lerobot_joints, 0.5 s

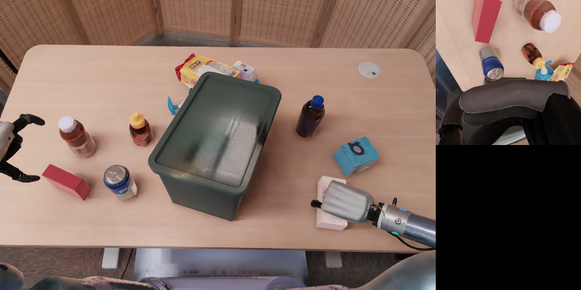R joints 24 -96 -15 -33 -126 83 -6, 286 -296 30, 11 -7 -99, 15 99 -5, 63, tips -31 85 121, -46 139 133, -46 75 91, -54 66 71, -70 67 55. L joints -7 -52 2 -105 90 81 -1, 304 376 266, 32 -46 -83, 94 1 35, 100, tips -2 66 138, 8 157 138, 18 75 88, 38 80 89, 57 85 83. Camera -1 -4 860, 48 1 -87, 3 -100 0
{"right_j1.pos": 23.5, "right_j2.pos": -95.9, "right_j3.pos": -15.0, "right_j4.pos": -33.0, "right_j5.pos": -126.1, "right_j6.pos": 82.8, "right_j7.pos": -5.5, "right_grip.pos": 63, "right_thumb_x.pos": -30.7, "right_thumb_y.pos": 84.8, "right_thumb_z.pos": 121.4, "right_index_x.pos": -46.4, "right_index_y.pos": 139.5, "right_index_z.pos": 133.4, "right_middle_x.pos": -45.8, "right_middle_y.pos": 75.0, "right_middle_z.pos": 91.0, "right_ring_x.pos": -54.2, "right_ring_y.pos": 66.4, "right_ring_z.pos": 71.3, "right_little_x.pos": -69.8, "right_little_y.pos": 67.4, "right_little_z.pos": 55.1, "left_j1.pos": -7.0, "left_j2.pos": -51.9, "left_j3.pos": 2.2, "left_j4.pos": -105.0, "left_j5.pos": 89.5, "left_j6.pos": 80.9, "left_j7.pos": -1.1, "left_grip.pos": 100, "left_thumb_x.pos": -1.6, "left_thumb_y.pos": 66.4, "left_thumb_z.pos": 137.6, "left_index_x.pos": 8.0, "left_index_y.pos": 156.9, "left_index_z.pos": 137.5, "left_middle_x.pos": 18.3, "left_middle_y.pos": 75.0, "left_middle_z.pos": 87.8, "left_ring_x.pos": 37.8, "left_ring_y.pos": 79.6, "left_ring_z.pos": 88.7, "left_little_x.pos": 56.5, "left_little_y.pos": 84.9, "left_little_z.pos": 83.4}

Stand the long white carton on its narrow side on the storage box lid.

{"right_j1.pos": 23.5, "right_j2.pos": -95.6, "right_j3.pos": -15.0, "right_j4.pos": -34.1, "right_j5.pos": -126.0, "right_j6.pos": 82.3, "right_j7.pos": -6.2, "right_grip.pos": 17, "right_thumb_x.pos": -30.7, "right_thumb_y.pos": 84.8, "right_thumb_z.pos": 121.4, "right_index_x.pos": -46.4, "right_index_y.pos": 139.5, "right_index_z.pos": 133.4, "right_middle_x.pos": -45.8, "right_middle_y.pos": 75.0, "right_middle_z.pos": 91.0, "right_ring_x.pos": -54.2, "right_ring_y.pos": 66.4, "right_ring_z.pos": 71.3, "right_little_x.pos": -69.8, "right_little_y.pos": 67.4, "right_little_z.pos": 55.1, "left_j1.pos": -7.0, "left_j2.pos": -51.9, "left_j3.pos": 2.2, "left_j4.pos": -105.0, "left_j5.pos": 89.5, "left_j6.pos": 80.9, "left_j7.pos": -1.1, "left_grip.pos": 100, "left_thumb_x.pos": -1.6, "left_thumb_y.pos": 66.4, "left_thumb_z.pos": 137.6, "left_index_x.pos": 8.0, "left_index_y.pos": 156.9, "left_index_z.pos": 137.5, "left_middle_x.pos": 18.3, "left_middle_y.pos": 75.0, "left_middle_z.pos": 87.8, "left_ring_x.pos": 37.8, "left_ring_y.pos": 79.6, "left_ring_z.pos": 88.7, "left_little_x.pos": 56.5, "left_little_y.pos": 84.9, "left_little_z.pos": 83.4}
